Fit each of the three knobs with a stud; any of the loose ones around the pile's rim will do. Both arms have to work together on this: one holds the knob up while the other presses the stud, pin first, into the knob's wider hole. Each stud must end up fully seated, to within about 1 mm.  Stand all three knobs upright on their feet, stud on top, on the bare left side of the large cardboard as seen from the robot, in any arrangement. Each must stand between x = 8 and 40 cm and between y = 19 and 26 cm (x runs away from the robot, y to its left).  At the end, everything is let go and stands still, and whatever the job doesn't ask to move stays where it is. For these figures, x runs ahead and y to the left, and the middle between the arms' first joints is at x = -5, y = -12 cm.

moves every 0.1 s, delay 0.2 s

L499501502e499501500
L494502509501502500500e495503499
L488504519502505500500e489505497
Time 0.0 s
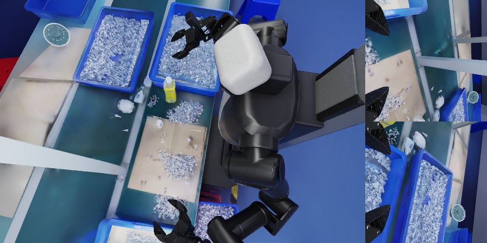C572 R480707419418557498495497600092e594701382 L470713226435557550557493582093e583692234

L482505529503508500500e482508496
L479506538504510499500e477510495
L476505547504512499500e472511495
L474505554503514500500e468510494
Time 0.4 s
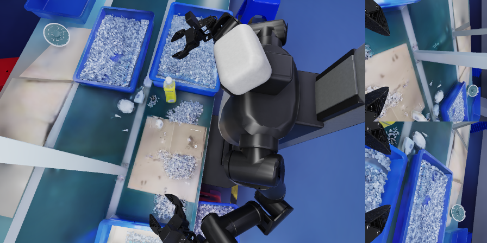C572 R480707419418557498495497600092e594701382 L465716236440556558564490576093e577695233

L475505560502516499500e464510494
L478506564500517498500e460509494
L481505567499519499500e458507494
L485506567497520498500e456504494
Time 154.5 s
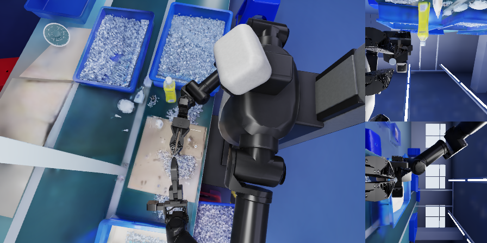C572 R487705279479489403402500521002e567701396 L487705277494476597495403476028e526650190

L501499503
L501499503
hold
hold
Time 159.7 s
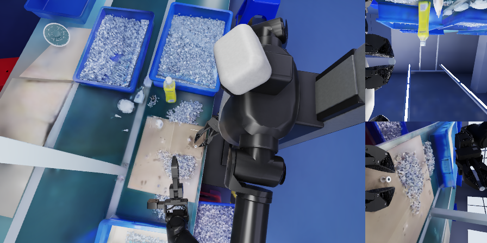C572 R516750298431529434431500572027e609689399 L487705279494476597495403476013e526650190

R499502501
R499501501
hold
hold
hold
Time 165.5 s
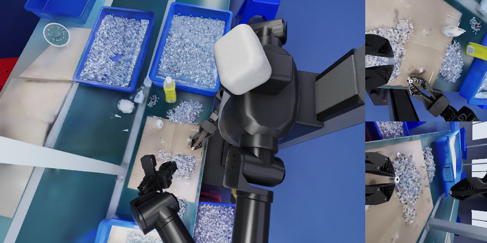C572 R509749292442532425421500561011e602693398 L484726274527582551595470498013e521637189

R484489490499494502490 L501506501491510514490
R484489491499495502490e487508494 L501506502492510513490
R485489490499495502490 L502507501492509513490
R483489491499495502490 L503507501492509513490
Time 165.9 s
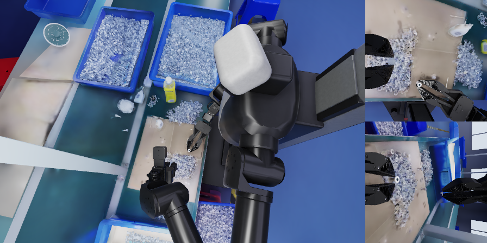C572 R504747288449532420416500554011e596696397 L483729273514592536599490487013e521638189

R483489492499494502490 L505504502495506507490
R484489491499494502490 L508502503
R484490491499494502490 L503501501
R485489490499494501490 L501501500
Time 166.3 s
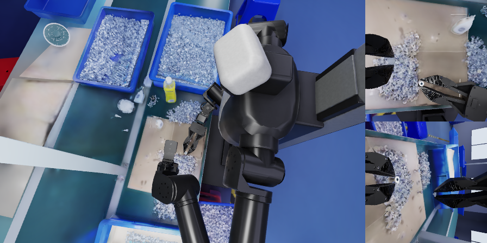C572 R499746285456532416412500547011e590699395 L483731273506596528598500480013e520641190

R485490490500495501490
R485489490499495502490
R490490493499496502490
R491491494499497502490
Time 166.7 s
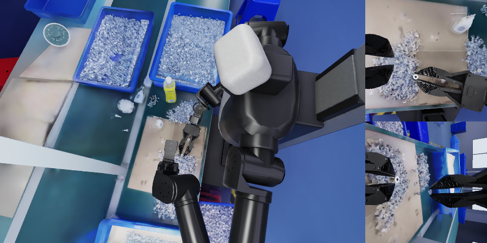C572 R495745282463533413408500539011e583701394 L483731273506596528598500480013e520642190

R491491492499496501490
R490491492499496501490
R490490493499497502490
R492491493499497502490
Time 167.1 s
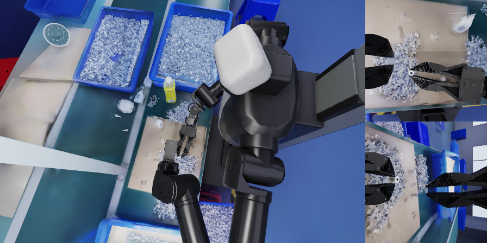C572 R492744280468533411406500534011e577702393 L483731273506596528598500480013e520642190

R493491493499496501490
R493492494499497501490
R492492495498498502490
R494492495498498501490
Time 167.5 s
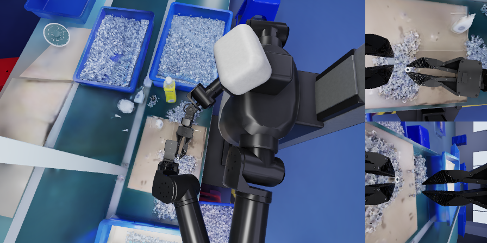C572 R489743279472533410405500530011e573703392 L483731273506596528598500480013e520642190

R494492495499498501490
R494491495499498502490
R495492495499498502490
R496492495499498501490
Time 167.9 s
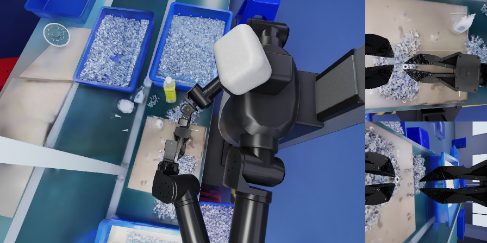C572 R487743278474533409404500528011e570703391 L483731273506596528598500480013e520642190

R496492495
R496492496499498502490e490499503
R497493496e489498504
R495493497499498502490
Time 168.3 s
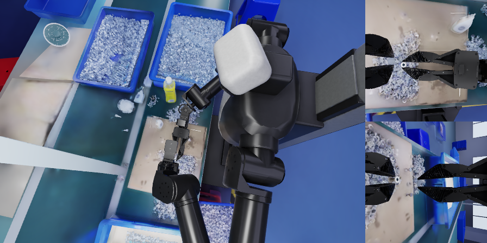C572 R487743276476533409403501525011e567703390 L483731273506596528598500480013e520642190

R496493496
R495492495499498501490
R497492494
R496492495
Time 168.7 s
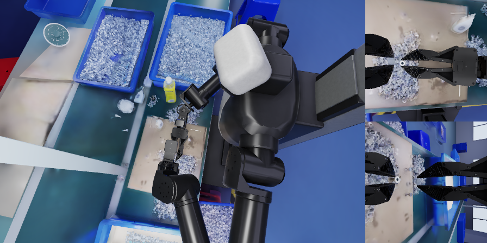C572 R485743276478534408403501523011e564703391 L483731273506596528598500480013e520642190

R497493496499498501490
R497493496e491498503
R497493497
R499494498
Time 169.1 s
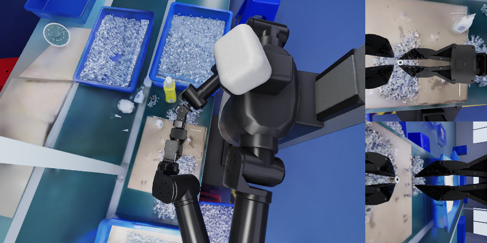C572 R484742275480534408402501522011e562703391 L483731273506596528598500480013e520642190

R499494498
R499494498
R499494499
R499495499
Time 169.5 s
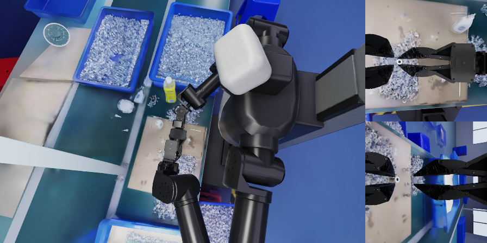C572 R484742275480533408402501521011e561702391 L483731273506596528598500480013e520642190

R499497499
hold
hold
hold
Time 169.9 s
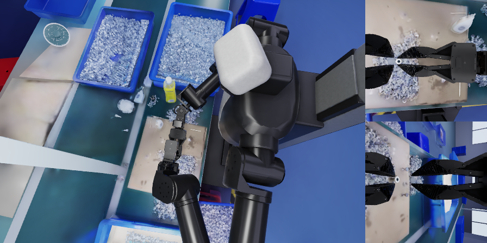C572 R484741275480533408402500521011e561702391 L483731273506596528598500480013e520643190

L501502503
L501503505
L502503508
L502503508
L502504506
L501506503
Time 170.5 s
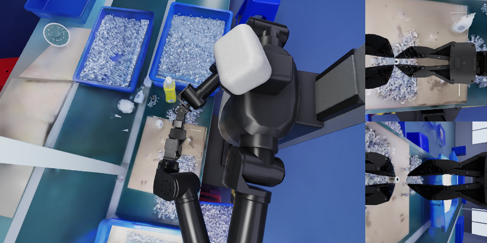C572 R484741275480533408402500521011e561702391 L484732275506596528598500480013e520646191

L500506500
L501504500
L500504500
L500505500
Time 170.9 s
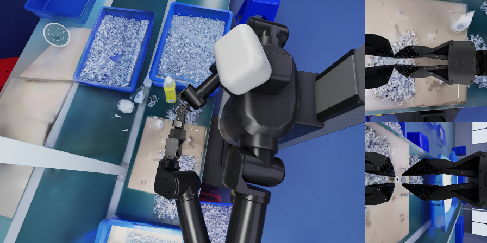C572 R484741275480533408402500521011e561702391 L484734276506596528598500480013e519648192

L500505500
L500505500
L500504501
L500503501
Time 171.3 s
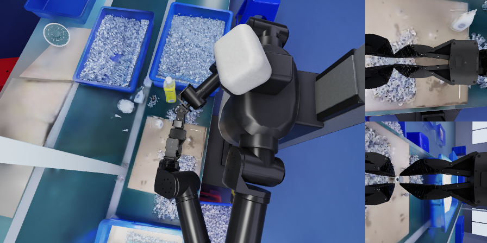C572 R484741275480533408402500521011e561702391 L484736276506596528598500480013e520649192

L500503500
L500504500
L500503500
L500504500
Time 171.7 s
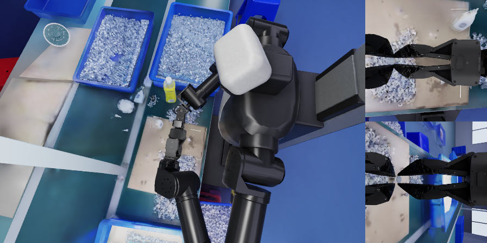C572 R484741275480533408402500521011e561702391 L484737276506596528598500479013e520649192

L500504500
L500505500
L500504500
R500498499 L500503500
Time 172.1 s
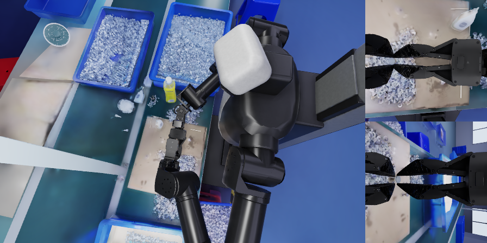C572 R484741275480533408402500521011e561702391 L484738276506596528598500479013e520650192

R500497499 L500502499
R500497499
R500497499
R500497499 L500500499
R500498499 L500498499
R500498499 L500498499
hold
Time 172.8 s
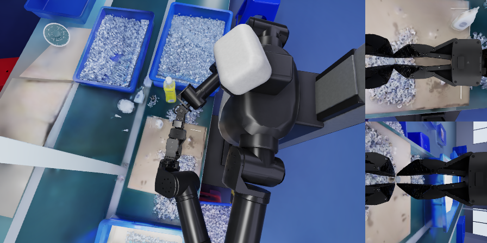C572 R484741275480533408402500521011e561702391 L484738276506596528598500479013e520650192

hold
hold
R500500500500500500517
R500500500500500500517
R500500500500500500514
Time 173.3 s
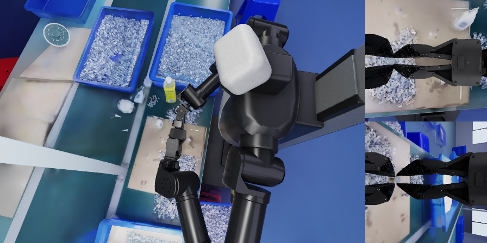C572 R484741275480533408402500521013e561702391 L484738276506596528598500479013e520650192

R500503502500500500506
R499503502
R499503502
R499503502
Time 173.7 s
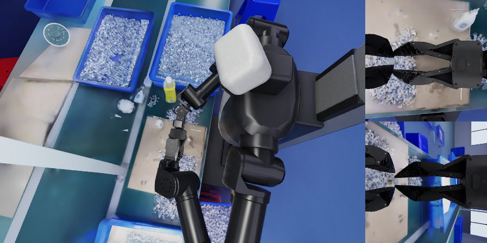C572 R484740274481532407402500520027e561702391 L484738276506596528598500480013e520650192

R499503502
R500502507
R502500512
R503497514
